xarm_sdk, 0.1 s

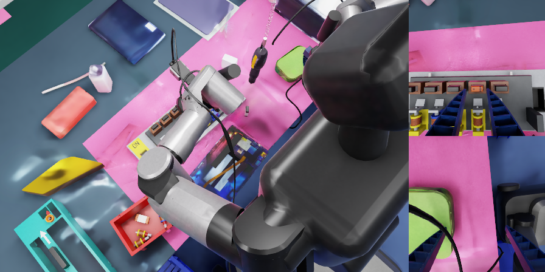R 193 -391 62, 0 0 -100, -99 14 0, 96. L 437 -17 113, 46 -2 -89, -5 -100 0, 33. Camera 62 298 1150, 23 -24 -94, -73 -69 0
right.set_servo_cartesian([192.5, -390.8, 62.1, 179.9, 0.0, -97.9])
right.set_gripper_position(796)
left.set_servo_cartesian([437.3, -16.7, 113.3, 179.8, -27.2, -2.6])
left.set_gripper_position(273)

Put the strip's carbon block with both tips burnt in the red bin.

right.set_servo_cartesian([192.6, -390.8, 62.1, 179.9, 0.0, -97.9])
right.set_gripper_position(800)
left.set_servo_cartesian([437.3, -17.1, 106.0, 180.0, -27.0, -2.7])
left.set_gripper_position(261)
